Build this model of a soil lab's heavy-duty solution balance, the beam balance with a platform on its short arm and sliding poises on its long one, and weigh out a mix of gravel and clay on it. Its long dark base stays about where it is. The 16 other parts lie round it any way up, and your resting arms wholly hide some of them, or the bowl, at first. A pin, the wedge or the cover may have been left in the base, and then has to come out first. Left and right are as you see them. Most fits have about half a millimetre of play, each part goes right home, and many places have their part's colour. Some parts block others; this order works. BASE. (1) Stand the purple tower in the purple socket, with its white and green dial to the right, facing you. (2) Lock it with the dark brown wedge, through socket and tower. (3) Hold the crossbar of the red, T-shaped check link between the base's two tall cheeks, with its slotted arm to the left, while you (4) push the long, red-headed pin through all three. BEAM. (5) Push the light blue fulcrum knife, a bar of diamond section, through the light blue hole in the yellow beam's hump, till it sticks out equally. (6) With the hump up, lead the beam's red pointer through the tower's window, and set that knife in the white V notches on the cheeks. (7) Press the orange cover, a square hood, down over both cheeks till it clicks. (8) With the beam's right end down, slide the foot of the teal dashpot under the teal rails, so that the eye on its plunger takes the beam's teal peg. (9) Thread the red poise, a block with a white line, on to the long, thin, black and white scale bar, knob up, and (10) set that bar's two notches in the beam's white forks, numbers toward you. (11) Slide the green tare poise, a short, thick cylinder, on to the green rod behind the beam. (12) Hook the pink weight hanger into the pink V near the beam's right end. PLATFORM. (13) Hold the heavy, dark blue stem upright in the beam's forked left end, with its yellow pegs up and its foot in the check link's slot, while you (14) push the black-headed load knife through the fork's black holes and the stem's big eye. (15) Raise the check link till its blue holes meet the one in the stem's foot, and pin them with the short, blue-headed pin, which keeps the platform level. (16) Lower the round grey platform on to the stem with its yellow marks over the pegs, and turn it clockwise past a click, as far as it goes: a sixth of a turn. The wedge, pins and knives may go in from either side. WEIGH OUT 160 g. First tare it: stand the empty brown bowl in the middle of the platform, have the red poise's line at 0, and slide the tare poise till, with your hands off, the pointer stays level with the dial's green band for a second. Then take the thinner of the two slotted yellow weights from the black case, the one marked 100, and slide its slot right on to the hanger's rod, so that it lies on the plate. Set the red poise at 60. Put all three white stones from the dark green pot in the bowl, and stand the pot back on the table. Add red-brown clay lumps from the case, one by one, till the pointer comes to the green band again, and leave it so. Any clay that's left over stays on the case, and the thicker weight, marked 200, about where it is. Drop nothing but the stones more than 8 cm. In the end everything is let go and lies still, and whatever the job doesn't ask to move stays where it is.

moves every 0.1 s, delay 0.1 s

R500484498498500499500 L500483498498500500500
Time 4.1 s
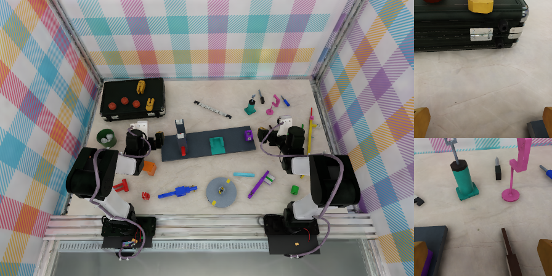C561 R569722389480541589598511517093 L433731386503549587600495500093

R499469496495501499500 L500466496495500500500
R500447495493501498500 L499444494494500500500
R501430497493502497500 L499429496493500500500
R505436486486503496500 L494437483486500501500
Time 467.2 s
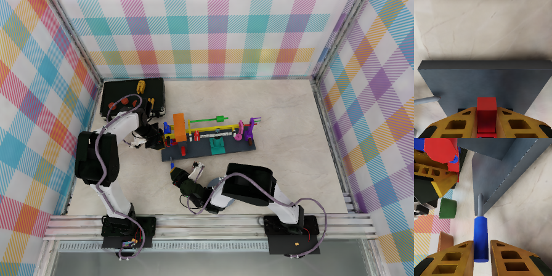C561 R463734346441527576540592498012 L452730372536593505486500599013

R500467518507510517490
R500469516506509516490
R501472516506509514490
R501475516506509514490
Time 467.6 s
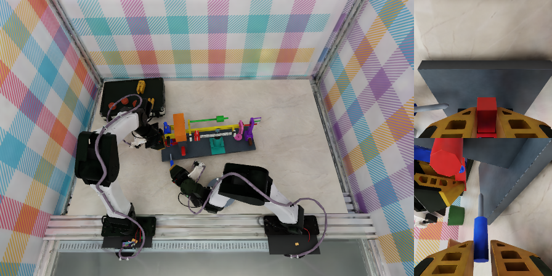C561 R463733348442522578534594499012 L452730372536593505486500599013

R502477516506509513490
R503478514505509511490
R504480512504508509490
R505481511504507507490
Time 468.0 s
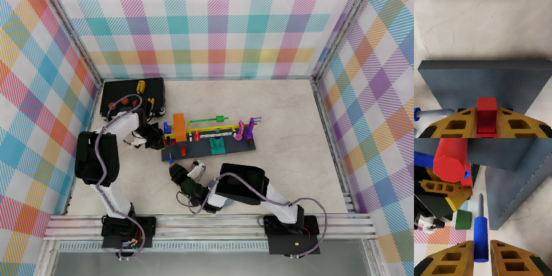C561 R462731349443517580529596500012 L452730372536593505486500599013

R505481510504506507490
R505481510503506506490
R505482510503506506490
R504482510503506506490
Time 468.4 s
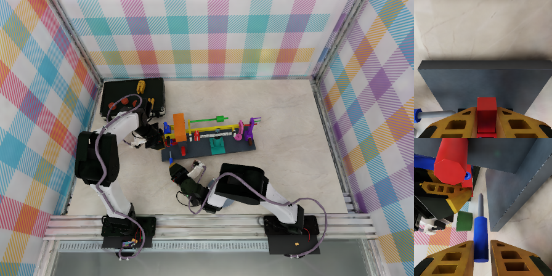C561 R462731350444516581528596500012 L452730372536593505486500599013

R502483507503504506490
R499483504503502506490
R496484501503501506490
R496486500502500505490
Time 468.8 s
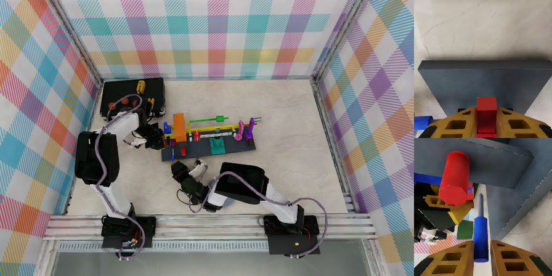C561 R464730352447515584527596500012 L452730372536593505486500599013

R496489499501499504490
R498494498
R498496498
R498497498
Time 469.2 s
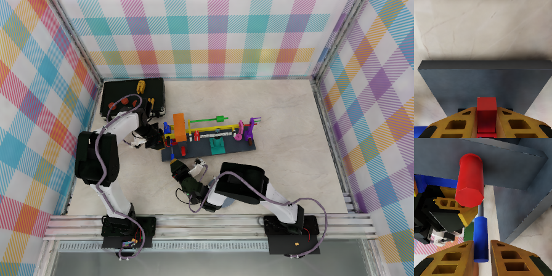C561 R464728353448512584524597501012 L452730372536593505486500599013

R498497498
R498498498
R499498499
R499497499
R499498499
R499498499
R499498499
R499498500
R499498499
R500498500
R500498500
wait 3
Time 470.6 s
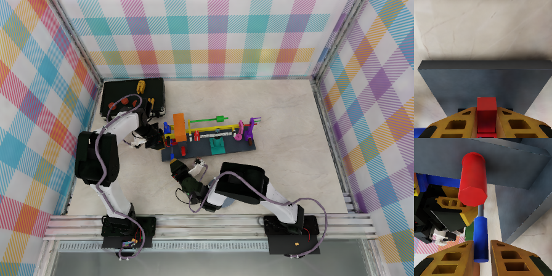C561 R463727352447511584523597501012 L452730372536593505486500599013

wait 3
R500501501
R499500502
R498500504
R498500506500500498490
R498499506
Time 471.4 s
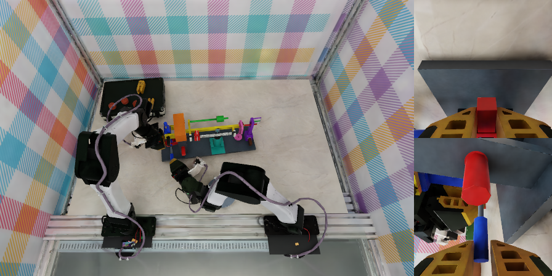C561 R463727352447511584523597502012 L452730372536593505486500599013

R499499506
R498499504
R498500503
R498500503
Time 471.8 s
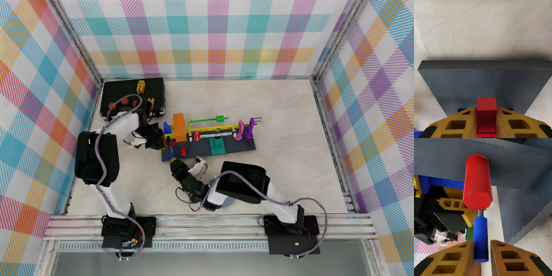C561 R463727353447511584523597501012 L452730372536593505486500599013

R498500503
R498500503
R498499503
R499500502
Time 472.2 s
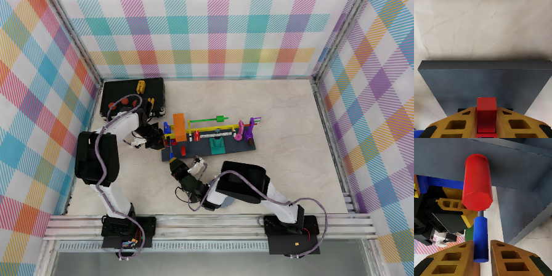C561 R463727353447512584524597501012 L452730372536593505486500599013

hold
hold
hold
R500500501
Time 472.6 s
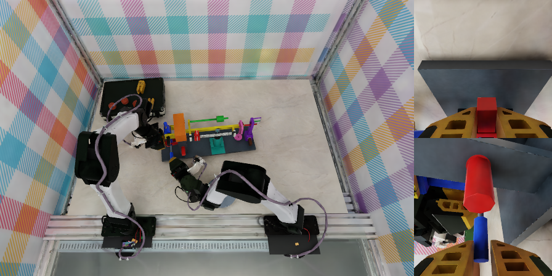C561 R463727354447512584524597501012 L452730372536593505486500599013

hold
R500500502
R500500503
R499501503
R499501504
R500502502
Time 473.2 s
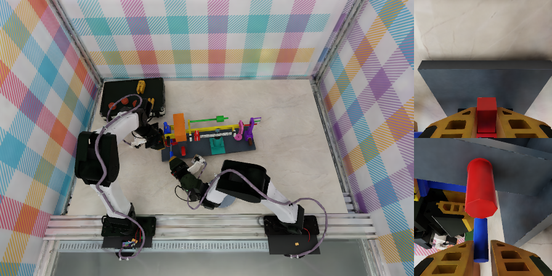C561 R463726355447512584524597501012 L452730372536593505486500599014

R500501502
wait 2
R500501503
R499501505
R499501508
